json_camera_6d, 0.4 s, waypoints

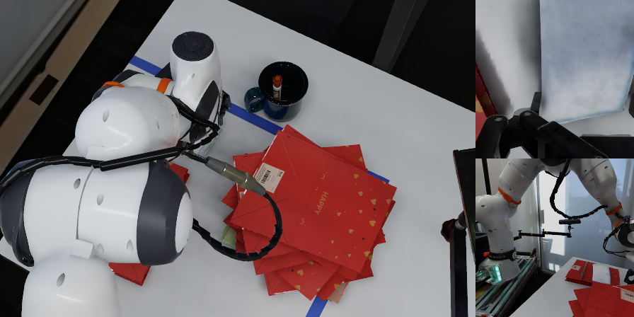R -72 -45 1378, 0 41 91, 66 -68 31, 88. Camera 1251, 0 -40 -91
{"arm": {"position": [-0.072, -0.045, 1.378], "rotation": [-0.750, -0.602, 0.272, 0.661, -0.684, 0.309], "gripper": 0.088}}

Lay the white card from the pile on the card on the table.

{"arm": {"position": [-0.071, -0.048, 1.376], "rotation": [-0.755, -0.600, 0.266, 0.656, -0.687, 0.312], "gripper": 0.088}}
